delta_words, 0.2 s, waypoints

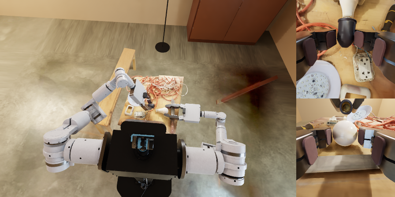R 168 1243 598, -96 20 19, 19 0 98, 70. L 33 1202 627, 46 88 -8, -14 -1 -99, 35. Camera 1273, 1 86 50, 100 -1 0

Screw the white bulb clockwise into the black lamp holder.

R left 2 near 1 tipaway 0 close 1 L right 0 tipaway 0 close 1
